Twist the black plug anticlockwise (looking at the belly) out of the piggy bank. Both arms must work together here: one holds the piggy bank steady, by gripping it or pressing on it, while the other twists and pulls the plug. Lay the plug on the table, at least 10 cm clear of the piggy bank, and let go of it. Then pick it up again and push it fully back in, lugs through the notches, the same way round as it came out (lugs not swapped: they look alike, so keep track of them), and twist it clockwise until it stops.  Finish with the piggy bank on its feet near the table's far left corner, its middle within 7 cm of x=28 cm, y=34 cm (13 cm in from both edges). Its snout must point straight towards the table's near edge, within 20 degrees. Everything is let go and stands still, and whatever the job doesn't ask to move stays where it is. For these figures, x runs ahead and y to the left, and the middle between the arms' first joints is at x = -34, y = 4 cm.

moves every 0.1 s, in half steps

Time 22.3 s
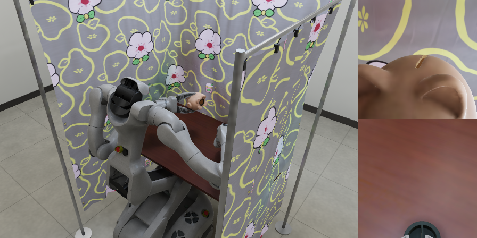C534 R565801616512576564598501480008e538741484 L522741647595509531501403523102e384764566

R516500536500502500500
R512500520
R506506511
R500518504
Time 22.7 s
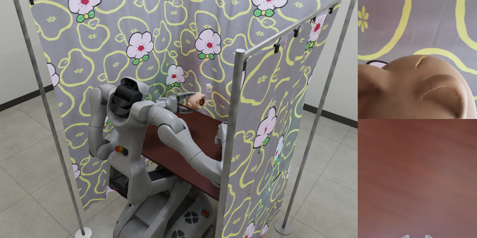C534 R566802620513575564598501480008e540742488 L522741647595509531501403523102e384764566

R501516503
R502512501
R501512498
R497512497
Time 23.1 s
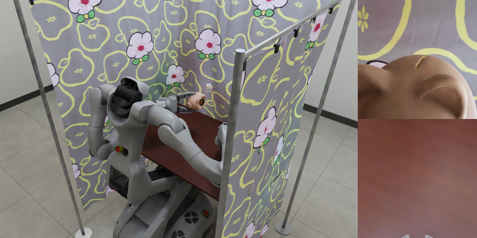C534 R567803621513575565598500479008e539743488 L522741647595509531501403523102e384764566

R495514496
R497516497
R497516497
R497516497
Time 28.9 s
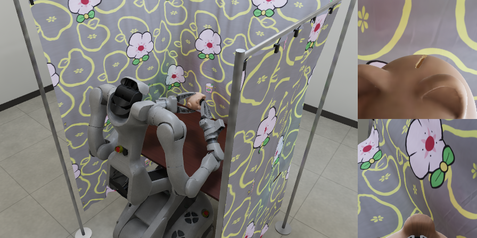C534 R534736641483449584571553546001e495769502 L522741647595509531501403523102e384764566

R497504497
R498506499498498499500
R497506501496496499500
R497506501495496496500
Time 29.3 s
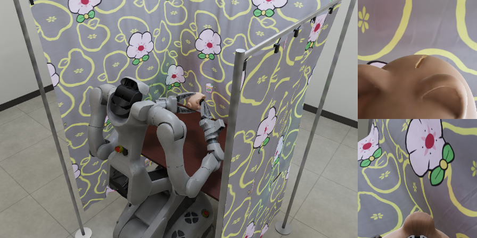C534 R533736641482450585571553546001e496769502 L522741647595509531501403523102e384764566

R496504500495496496500
R496502500493494497500
R496502500491494496500
R497502503491492495500
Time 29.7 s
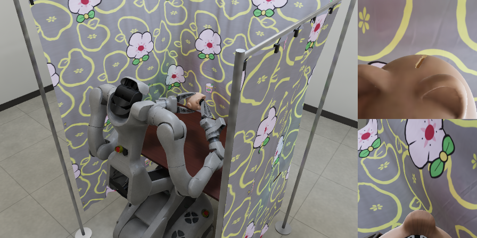C534 R533736641478454586571553546001e500768500 L522741647595509531502403524102e384764566

R497502503490492494500
R496500500490492494500
R496500500490492494500
R497500501491492495500
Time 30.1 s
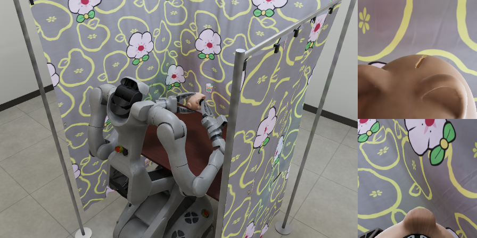C534 R533736642472461588571553546001e505767499 L522741647595509531502403523102e384764566

R497500501494494498500
hold
hold
hold
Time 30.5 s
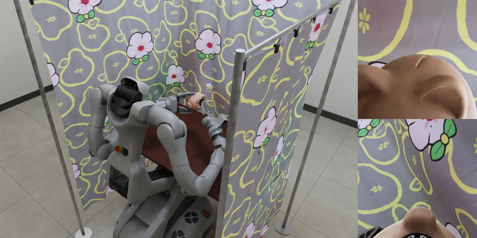C534 R533736642471462588571553546001e507766499 L522741647595509531502403523102e384764566

hold
hold
hold
hold
R497500501501498498500
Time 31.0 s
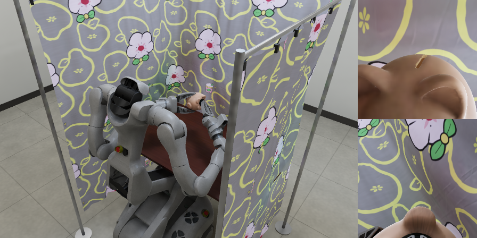C534 R533736642471462588571553547001e507766499 L522741647595509531502403523102e384764566

R497498503500496496500
R497500503
R497502503
hold
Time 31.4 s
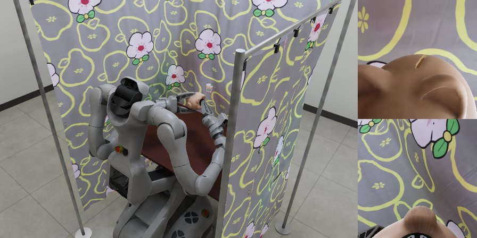C534 R532736643469463588571552547001e509766499 L522741647595509531501403523102e384764566

hold
hold
hold
R497502501
R497502503
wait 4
R497500501497500503500
R497500501492500503500
R498500499488500510500
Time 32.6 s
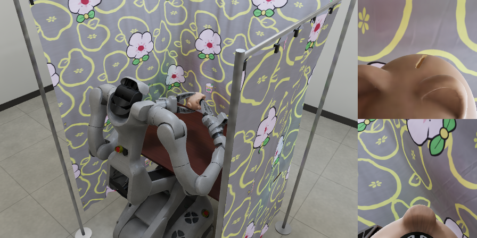C534 R532736643470466589570556545001e508766498 L522741647595509531501403524102e384764566

R498502499485502516500
R500502500482506523500
R500502500478510528500
R499502497486506518500
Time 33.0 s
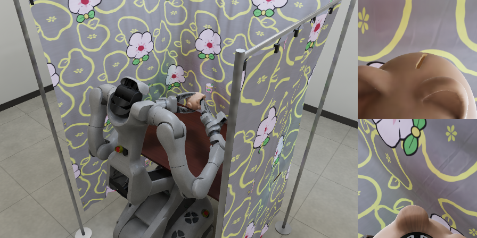C534 R533737644479473594562571534001e505765494 L522741647595509531501403523102e384764566

R498500495496500505499
hold
hold
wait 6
R497498501511494494499
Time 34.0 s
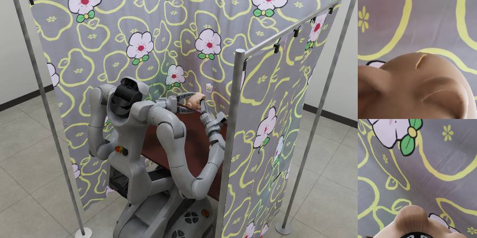C534 R533737644478473594562571535001e505765494 L522741647595509531502403523102e384764566

R497496501520486486499
R499496504523488479499
R499496502525492475499
R499496502514496486514
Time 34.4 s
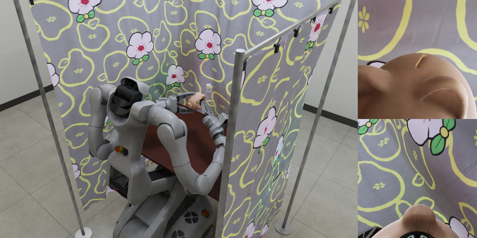C534 R532736644467463587567556549002e510766501 L522741647595509531501403523101e384764566

R499496504504498495507
R497498503
R497498503
R497498501502500501495
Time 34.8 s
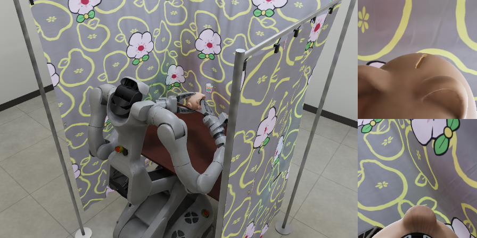C534 R532736644466463586567554550003e510766502 L522741647595509531501403523101e384764566

R497500501502500501495
hold
hold
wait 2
R497500501496502499500
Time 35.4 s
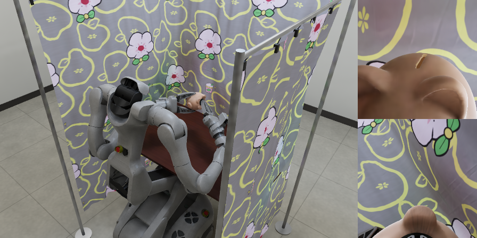C534 R532736644467462586567554550001e510766502 L522741647595509531501403524101e384764566

R497500503493502497500
R497500501487502506500
R498500499483504515500
R498502499481506523500
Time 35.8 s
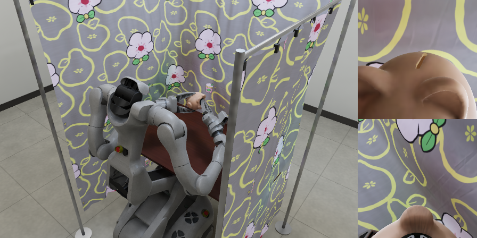C534 R532736645471469591565563542001e509765498 L522741647594509532501403524101e384764566

R498502499478508528500
R499502497487504517500
R497500497498502506500
hold
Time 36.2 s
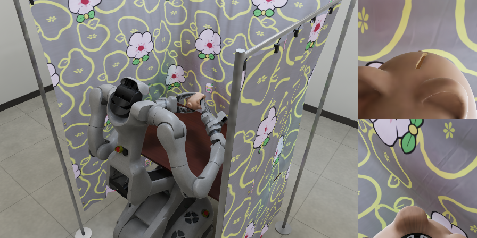C534 R533736645477474594560572535001e507765495 L522741647595509531501403523101e384764566

hold
hold
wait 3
R500498500497496507500
R500500500495494513500
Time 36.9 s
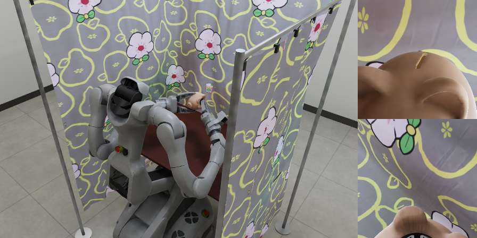C534 R533737645477474594557575535001e507765495 L522741647595509531501403523101e384764566

R500500500491496513500
R500500500486502514500
R500498500490502509500
hold
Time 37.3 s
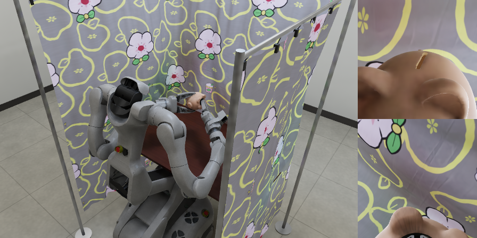C534 R533737646479479595551581530001e507765494 L522741647595509531501403523101e384764566

hold
hold
hold
R501500498489500513500
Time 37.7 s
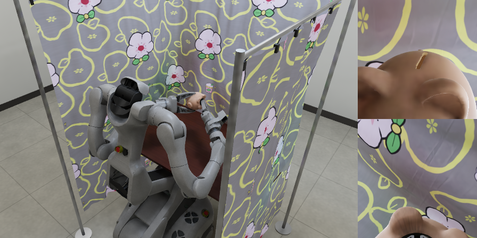C534 R533737645479480596549582528001e507765494 L522741647595509531501403523101e384764566

R503500499477502526500
R503502499472506528500
R503502499473506526500
R502502501473508526500
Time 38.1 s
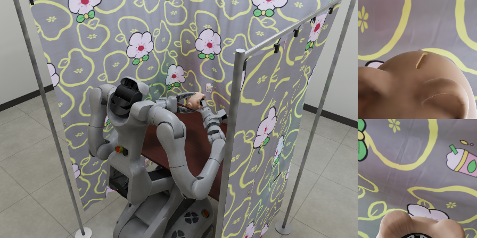C534 R534738645485496599532594509001e507764493 L522741647595509531501403523101e384764566

R502502501472508528500
R503502499472508528500
R503500499471506525500
R502500501473506526500
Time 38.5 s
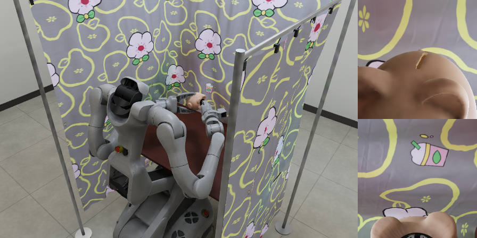C534 R534739645489514598511599487001e510764494 L522741646595509531502403523101e384764566

R503498503474508524500e529500526
R503498503477506521500
R503496503483506517500
R503496503493504508500e537482488
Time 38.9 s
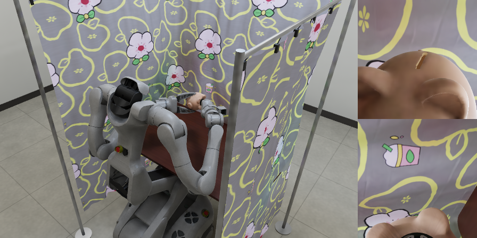C534 R534739645490527596497596473001e515763498 L522741647595509531501403523101e384764566

R503496503502500501499e533476470
R504502500
R506502496503500499499 L498504499
R506502496e508490484 L498504499
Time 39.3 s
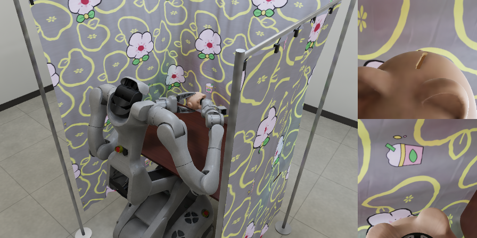C534 R534738645489525596498597475001e518761494 L522740647595508531501403523101e384764566

R504502500e511488483
R504502500
R504500500
R506500500
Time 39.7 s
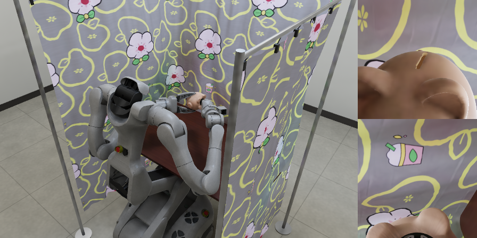C534 R534739645489525596499597475001e519760493 L522741646595509531501403523101e384764566

R504500500
R504500500
R504500501
R504500501
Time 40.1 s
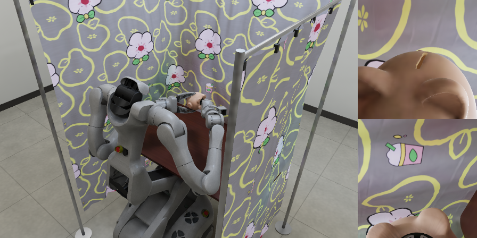C534 R534739645489525596498597475001e519759492 L522741646595509531501403523101e384764566

R504500501
R504498501505500493514
R504498501511500489507
R506500496507500492507
R504502491
